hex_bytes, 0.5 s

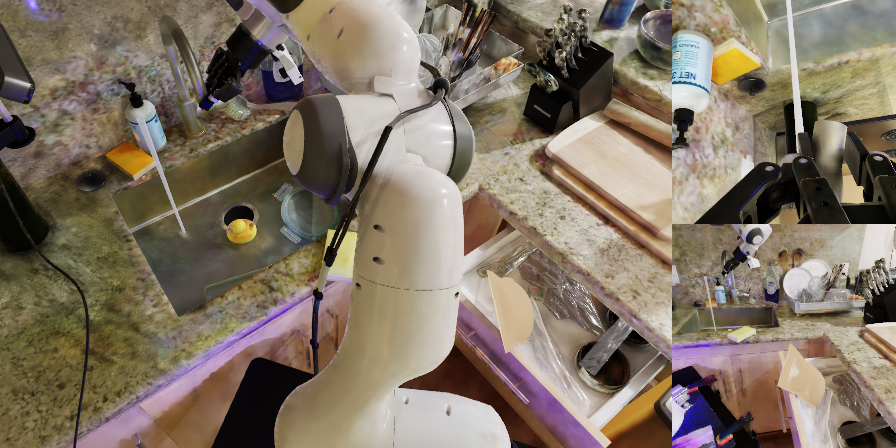R -260 628 799, -69 68 -26, 33 -4 -94, 29. Camera 1023, 0 79 61, 100 0 0

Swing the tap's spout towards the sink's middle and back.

5E983AA45AF6802AA5D3B
